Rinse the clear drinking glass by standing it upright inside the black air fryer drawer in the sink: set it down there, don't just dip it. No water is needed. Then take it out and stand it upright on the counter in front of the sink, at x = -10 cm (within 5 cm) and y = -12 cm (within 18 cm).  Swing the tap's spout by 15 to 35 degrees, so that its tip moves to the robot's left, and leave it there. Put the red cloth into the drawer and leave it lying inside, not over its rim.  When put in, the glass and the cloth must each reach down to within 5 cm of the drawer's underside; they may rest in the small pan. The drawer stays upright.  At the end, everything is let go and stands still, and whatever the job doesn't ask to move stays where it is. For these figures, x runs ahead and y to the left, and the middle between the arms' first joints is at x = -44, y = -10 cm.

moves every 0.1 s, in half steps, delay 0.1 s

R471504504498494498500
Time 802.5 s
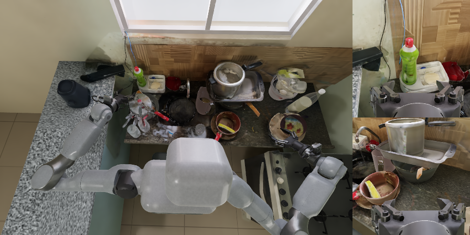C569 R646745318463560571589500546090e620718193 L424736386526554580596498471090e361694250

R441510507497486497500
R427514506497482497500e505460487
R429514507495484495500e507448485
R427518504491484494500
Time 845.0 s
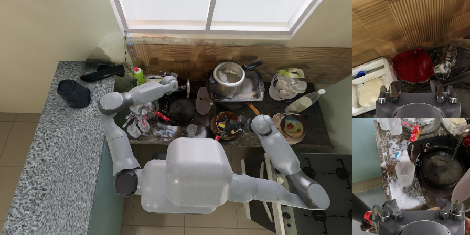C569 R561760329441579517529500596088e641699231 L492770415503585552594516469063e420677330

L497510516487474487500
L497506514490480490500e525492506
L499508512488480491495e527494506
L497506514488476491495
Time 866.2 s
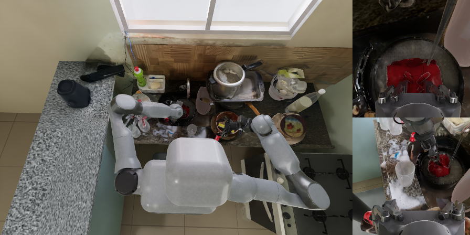C569 R561760329441579518529500596088e641699231 L510808380517589543594500465035e429686333

L502528502
L500530502
L502520500
L500516500
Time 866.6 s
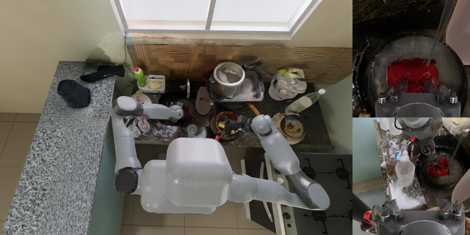C569 R561760329441579518529500596088e641699231 L510813380517589544594499466035e429692333

L500516500
L500518500e498522500
L500516500e498522500
L498516500
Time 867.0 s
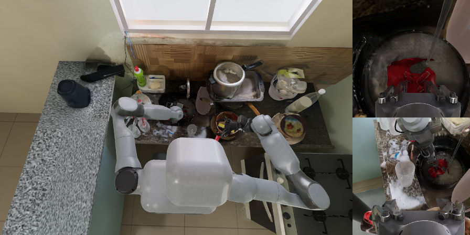C569 R561760329441579518529500596088e641699231 L511816380517588544594499465035e429694333

L496514501
L496510499
L497508497
L497508495
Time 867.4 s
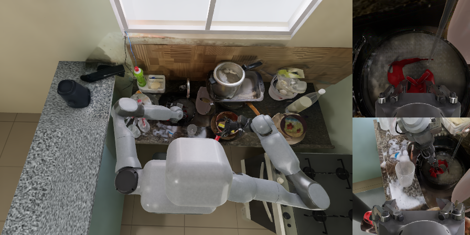C569 R561760329441579518529500596088e641699231 L511817380517588544594499466035e429696333

L497508495
L497508495
L497508495
L497508495
L497506495
L497506495
L497508495
L497506495
L497506495
L497508495500500502536
L497506495500500502536
L497506495500500502531
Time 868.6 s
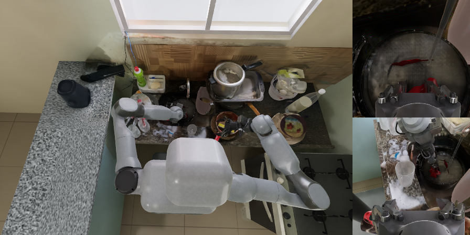C569 R561760329441579518529500596088e641699231 L510817381516588544594500466048e429696333

L500502498500500500512
hold
hold
hold
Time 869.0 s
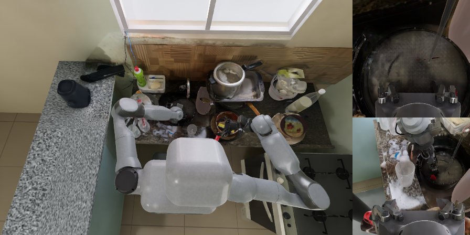C569 R561760329441579518529500596088e641699231 L510818380516588544594500466069e429696333

hold
L501458494
L501416488
L508392492507500497500
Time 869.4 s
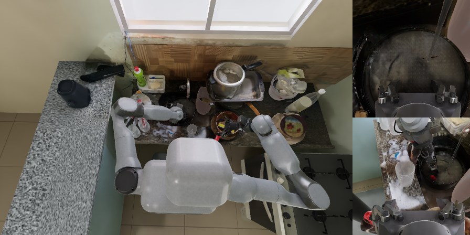C569 R561760329441579518529500596088e641699231 L510813379516589544594500466069e428693333

L511394488511498496500
L516398481518496494495
L520398484522494493495e479470491
L521400478522494493492e487474493
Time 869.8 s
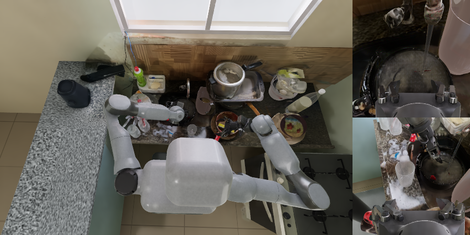C569 R561760329441579518529500596088e641699231 L512792377516583554595501469067e423682331

L523398480522494493495
L522398482524494493493
L523398487526494492495
L525406506524494493500
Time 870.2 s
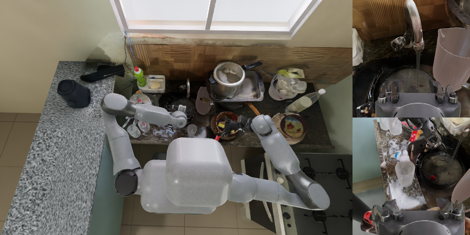C569 R561760329441579518529500596088e641699231 L516771374517571568597501475059e423676330

L522412529522492495500
L514448546513494497500
L506484546
L499500541
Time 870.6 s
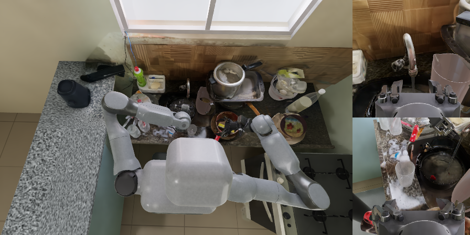C569 R561760329441579518529500596088e641699231 L520758380516562577598500479057e426672330

L499502522
L498504518
L500506520
L497506522
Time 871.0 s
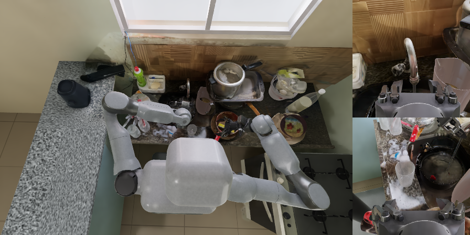C569 R561760329441579518529500596088e641699231 L520758384516562577598500479057e426672331

L498504518
L500504516
L500504516
L498504516e495518503
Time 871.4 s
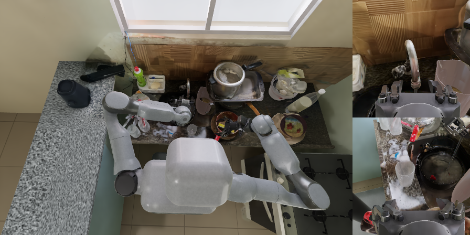C569 R561760329441579518529500596088e641699231 L520759388516562577598500479057e426673331

L499502512e493518503
L496500507
L497498505
L497498505
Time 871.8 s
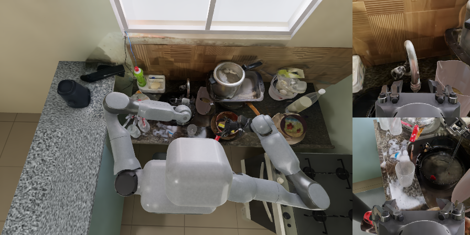C569 R561760329441579518529500596088e641699231 L520759389516562577598501479057e425675331

L497498503
L497498503
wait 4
L477498503
L454498506
L443498506
L448498505
